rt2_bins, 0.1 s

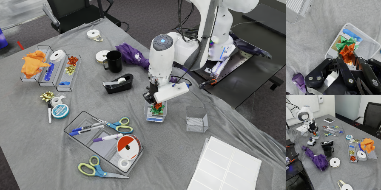R 482 79 76, 0 0 -100, 97 -26 0, 29. Camera 898 481 852, -40 -48 -78, -77 64 0

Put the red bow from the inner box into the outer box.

0 127 128 135 128 128 128 255
